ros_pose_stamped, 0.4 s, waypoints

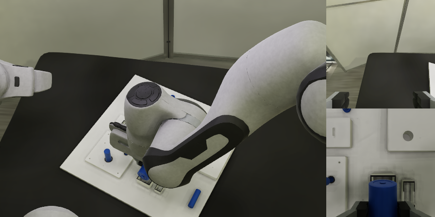R 381 145 62, 1 0 -100, -41 -91 0, 32. L 518 482 209, 71 0 -71, 0 -100 0, 75. Camera -125 64 955, 61 5 -79, 9 -100 0
right_pose: {position: {x: 0.3808, y: 0.1455, z: 0.0617}, orientation: {x: 0.978, y: -0.207, z: 0.003, w: 0.001}}
right_gripper: {position: 0.0318}
left_pose: {position: {x: 0.5178, y: 0.4816, z: 0.2093}, orientation: {x: 0.924, y: -0.002, z: 0.383, w: 0.002}}
left_gripper: {position: 0.0755}

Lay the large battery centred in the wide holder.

right_pose: {position: {x: 0.3809, y: 0.1450, z: 0.0577}, orientation: {x: 0.978, y: -0.208, z: 0.001, w: 0.001}}
right_gripper: {position: 0.0171}
left_pose: {position: {x: 0.5179, y: 0.4816, z: 0.2094}, orientation: {x: 0.924, y: -0.002, z: 0.383, w: 0.002}}
left_gripper: {position: 0.0780}
